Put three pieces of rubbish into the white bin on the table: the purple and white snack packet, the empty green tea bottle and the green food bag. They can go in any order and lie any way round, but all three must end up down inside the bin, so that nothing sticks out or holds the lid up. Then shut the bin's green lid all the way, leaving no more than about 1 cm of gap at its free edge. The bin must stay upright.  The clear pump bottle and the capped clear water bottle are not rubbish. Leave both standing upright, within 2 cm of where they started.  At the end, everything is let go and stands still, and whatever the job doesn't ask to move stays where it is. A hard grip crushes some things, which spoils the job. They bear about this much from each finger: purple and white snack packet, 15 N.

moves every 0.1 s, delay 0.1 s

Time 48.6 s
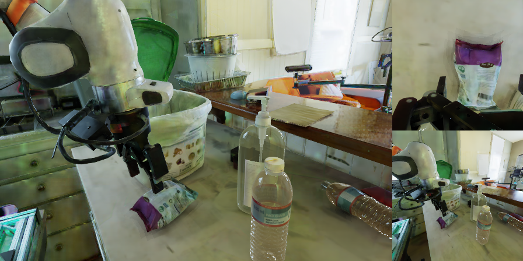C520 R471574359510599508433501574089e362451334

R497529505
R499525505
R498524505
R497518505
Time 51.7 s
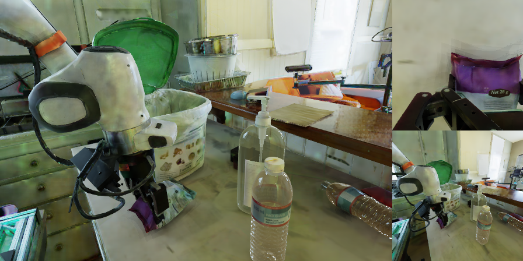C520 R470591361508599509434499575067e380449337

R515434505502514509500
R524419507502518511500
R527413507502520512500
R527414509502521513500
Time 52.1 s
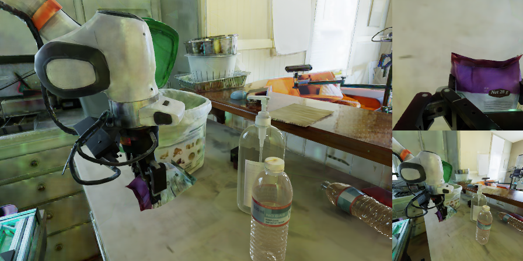C520 R470576363498599511443489582067e373450335

R527418512502522513500
R525426519501522514500
R523433525501523516500
R521445535500523517500
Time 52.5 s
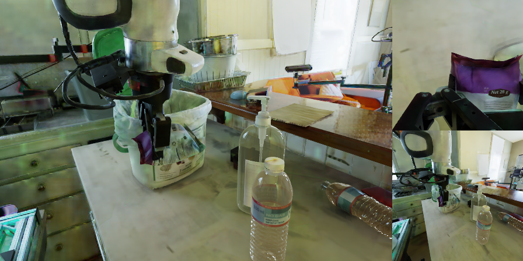C520 R474553368487598517462479590067e371450335

R520455543498522518500
R518466547497520517500
R517471549496518516500
R516474548496516515500
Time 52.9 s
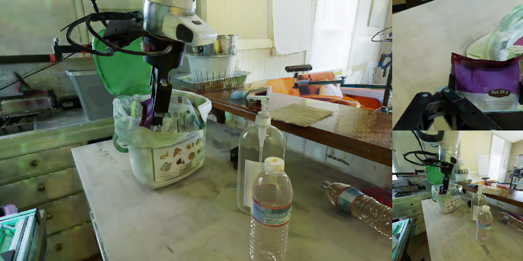C520 R475539379475594522484473595067e378449337

R515481534496512510500
R515480534496512510500
R513479536496513511500
R512477539495514512500
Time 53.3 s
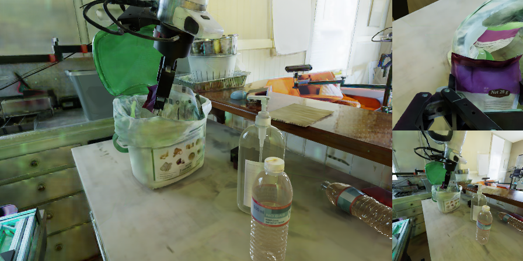C520 R475534391466591524497473596067e386449340

R511477543495515514500
R510479546494516515500
R510483541494514513500
R509486542494514513500
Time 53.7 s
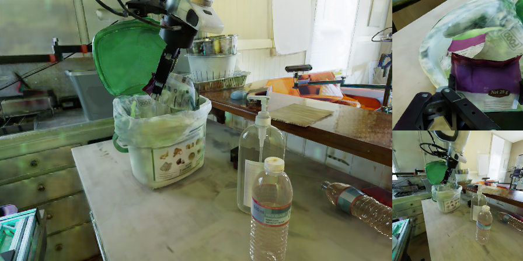C520 R474528402458587527513476596067e393450342

R506488544493513514500
R505488545493513514500
R507491535494510510500
R507493530495509508500
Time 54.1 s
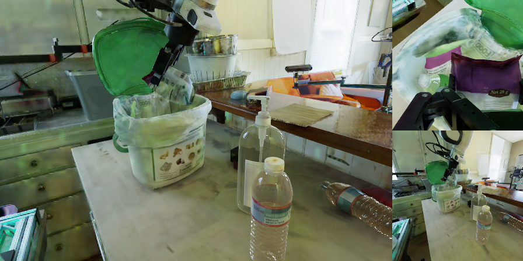C520 R473524414450582529525482595067e400451345

R507494526495508507500
R506494524495508507500
R506494523495507506500
R506495520496507505500
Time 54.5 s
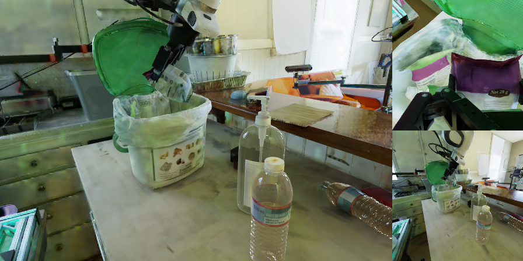C520 R472523421447579530531486594067e404452347

R506495517496506504500
R507496515496506504500
R507496514496505504500
R507496514496505504500
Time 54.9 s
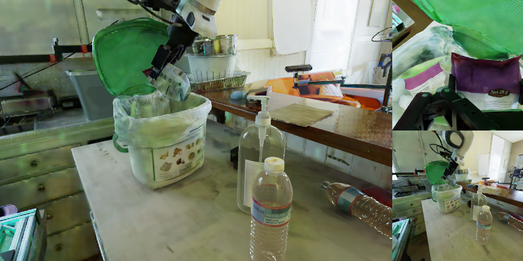C520 R471523425445578531535488593067e406453348

R507496514496505504500
R507497512496504503500
R508497509497504502500
R508497506497503501500
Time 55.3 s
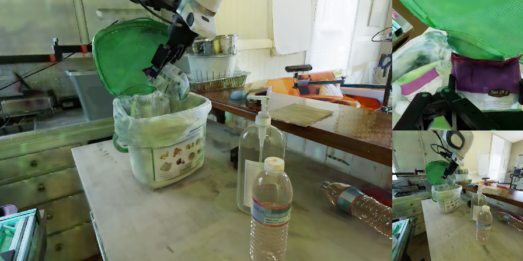C520 R471522428443576531537489592067e407454349

R509497505497503501500
R509497504497503501500
R508498504497503501500
R507499503497503501500
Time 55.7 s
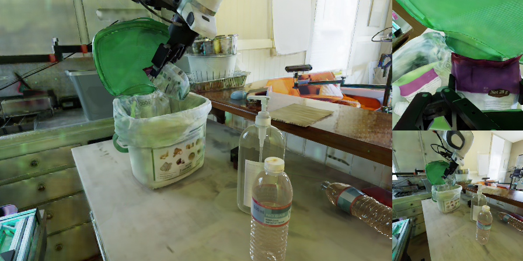C520 R471522429444576531538490592067e408454349

R506500502
R504500500
R502500498
R501501497
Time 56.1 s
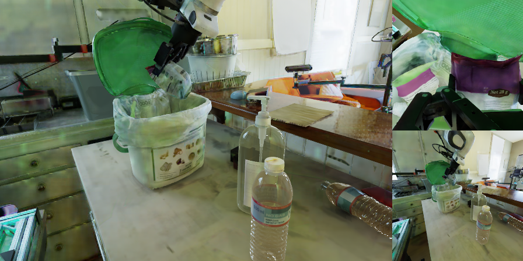C520 R473522430443576531540492591067e409455350

R500501497
R499501497
R499501498
R499501498
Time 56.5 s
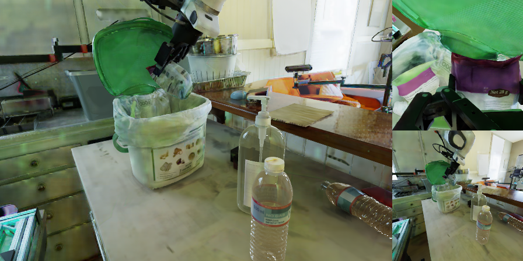C520 R473522430443576531540493591067e410455350

hold
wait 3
R498514498501499499500
R497529497
R497543498
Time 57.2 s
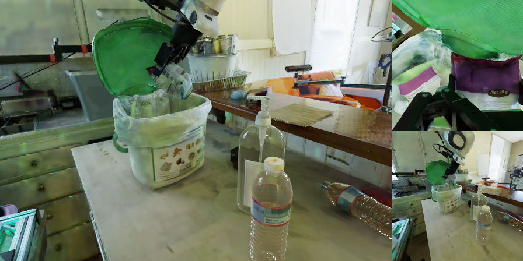C520 R473523429443577530540493592067e410455350

R499553499
R499546500
R500546501502499498500
R501543502502499498500
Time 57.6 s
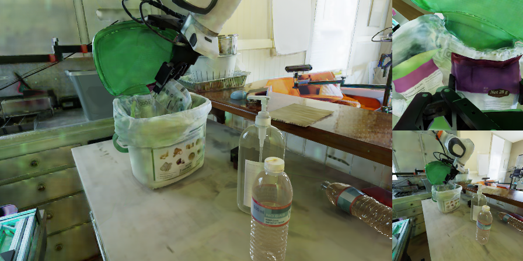C520 R472535428443576530540494592067e411455350

R501540502502499498500
R501530503
R501527503
R501524503502499498500
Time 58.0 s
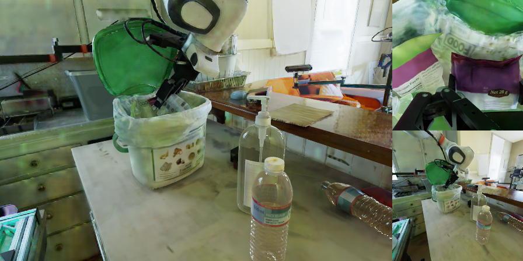C520 R472544428442576530539494592067e412456351

R501523503502499498500
R501521503
R502519503
R502518504
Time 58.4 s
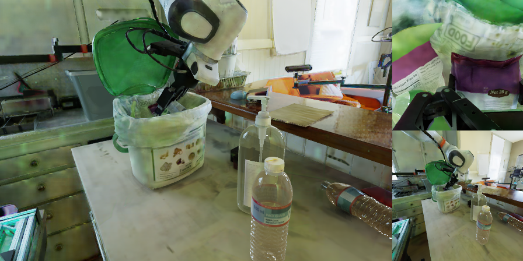C520 R472549428442576530539493592067e413456351

R502517504
R501517504
R501516503
R501513503
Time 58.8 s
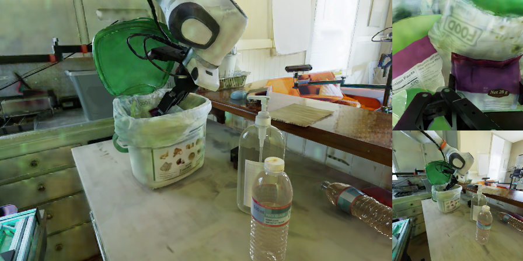C520 R472552428442576530539493592067e414457352

R501511503
R502509503
R502508503
R501508503
R501508503
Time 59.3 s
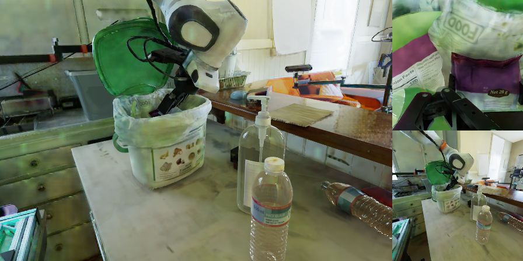C520 R472553428442576530539493592067e415457352

R501507503
R500505502
R501503500
hold
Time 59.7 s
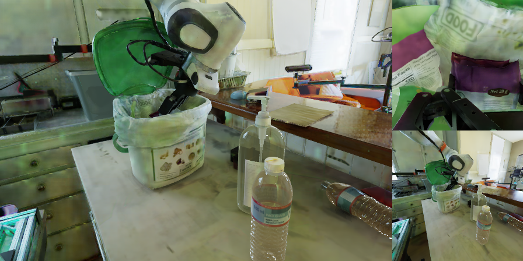C520 R472555429443577530538492592067e415457352

hold
hold
hold
hold
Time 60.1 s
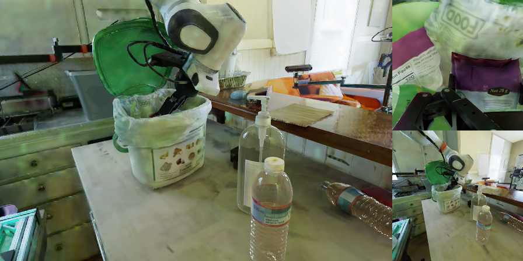C520 R472555428444577531538491592067e415457352

R499499502
R499499502
R500499502
R500498501
R500498501
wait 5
R500498500500500500507
R500497500500500500507
R500494500500500500511
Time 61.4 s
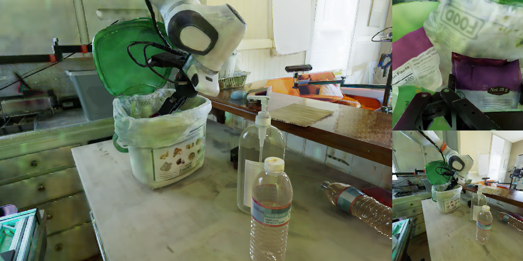C520 R472556429443576531539491592071e415457352

R500490500500500500505
R500475500500500500505
R499462500
R497450499
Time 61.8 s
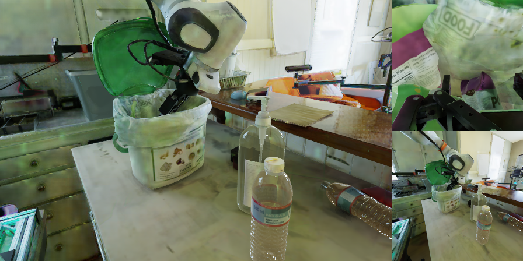C520 R473553429444577532538490592080e414457352

R497444498
R499441494499498498500
R501440490500494495500
R505439485501489491500
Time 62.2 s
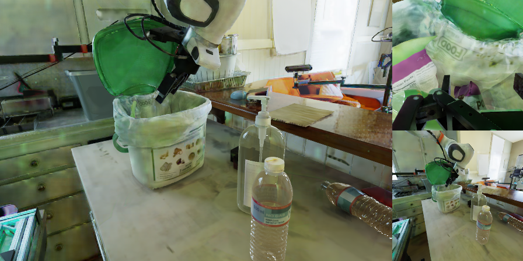C520 R473538430445577532536488592080e411455351

R508439479502484487500
R511439475502482485500
R512438473502481485500
R513435472502481485500
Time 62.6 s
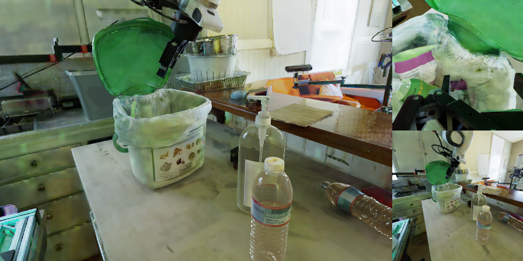C520 R475519427451582529521479595080e406453349

R514433472502481485500
R513438475502481485500
R511443478502480484500
R507459483501479484500
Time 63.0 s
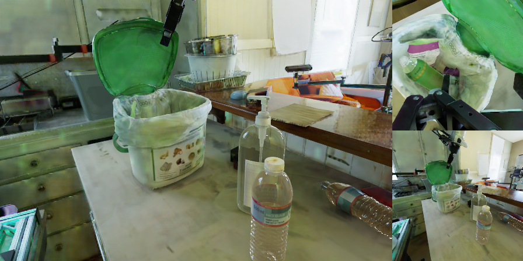C520 R478499422459588526500472596080e404452348

R504471487501478484500
R498477493499478484506
R493477497498477485506
R490479499498477485508
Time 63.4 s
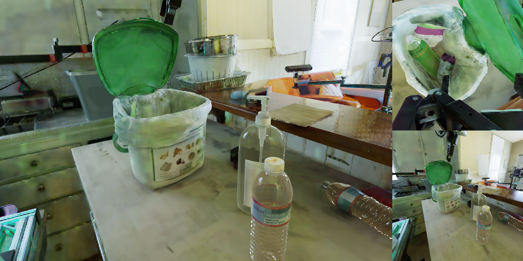C520 R479489420469592522475469592083e401452347

R490482499497477484500
R483485503497477485500
R480488507496478485500
R484492507497484488500
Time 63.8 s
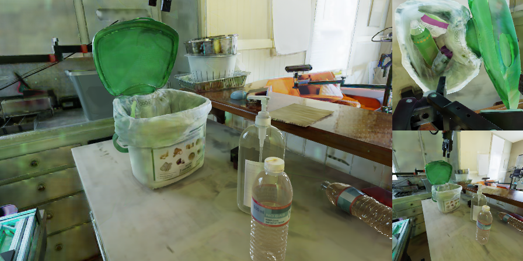C520 R474483423478596517451474583089e397451347

R485495507497488490500
R488499504497491492500
R490501503497492493500
R492503502497494493500
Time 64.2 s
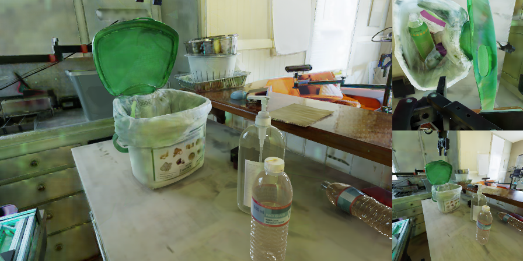C520 R467480427483598514438479576089e394450347

R494503501497495493500
R495503499497496494500
R496503498497496494500
R497502498498496495500
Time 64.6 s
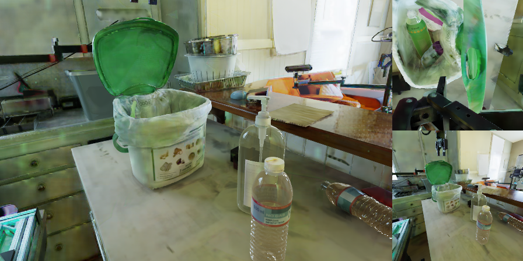C520 R464479430486598512434481573089e392450347

R497502498498497495500
R498503497498497495500
R501503496497498495500
R503504494497499496500
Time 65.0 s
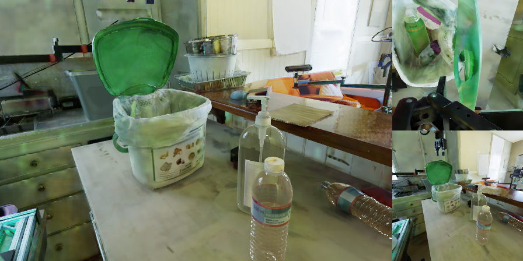C520 R462479431487598512431482570089e390450347

R504504494497500496500
R505504494498500496500
R505504494498500496500
R503503494498500497500
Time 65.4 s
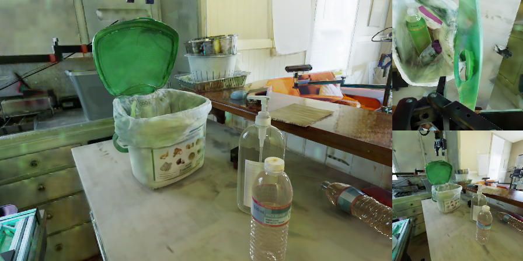C520 R462479431488599511431484570089e390450347

R501502496
R501501497
hold
hold
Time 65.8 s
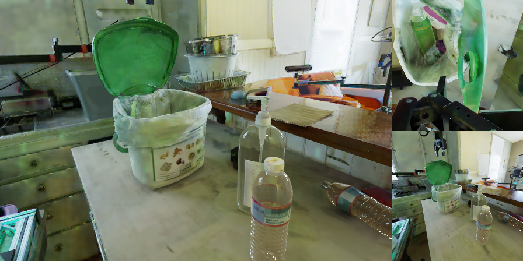C520 R462480430490599510430487570089e389450346

hold
hold
hold
hold
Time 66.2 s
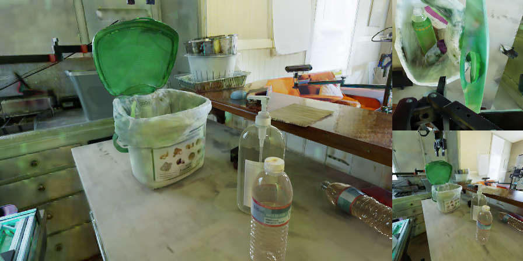C520 R463480429491599509430487570089e389450346

hold
R499510502
R499520503
R498529503
R497534502
